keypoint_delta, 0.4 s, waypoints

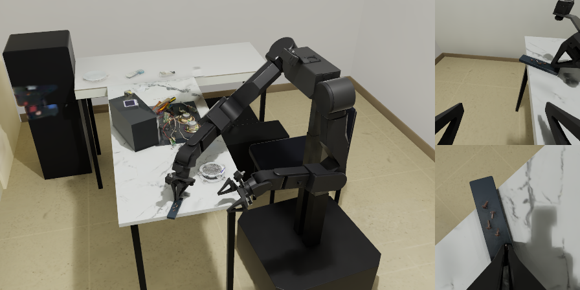R -165 1190 1361, -23 89 -40, -86 1 50, 5. L 29 1138 1280, -88 35 -31, -34 -2 94, 99. Camera 1213, 0 56 83, 100 0 0

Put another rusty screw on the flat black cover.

R502494495497500502505500497 L501501498
